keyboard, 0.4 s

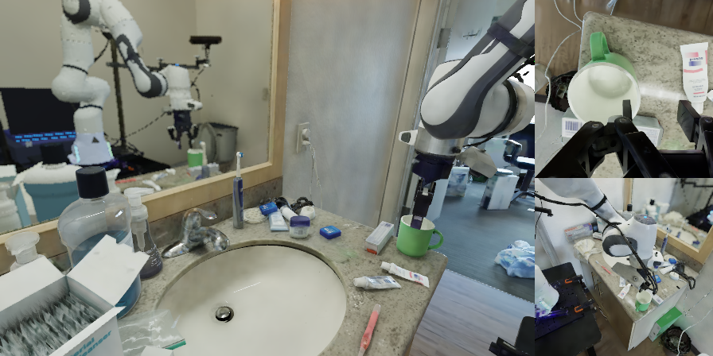R 366 296 582, 1 100 3, -52 3 -85, 48. Camera 409, 1 33 94, 100 -4 0

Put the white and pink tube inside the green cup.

> a6 f31 s36 k1 q5 z7
